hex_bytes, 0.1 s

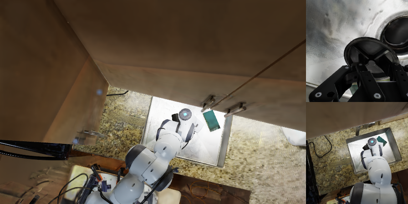R 253 1699 151, 25 96 -10, -12 13 98, 28. Camera 1761, 0 98 18, 100 0 0

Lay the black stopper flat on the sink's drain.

7FA89B7E77C47E5721FFF
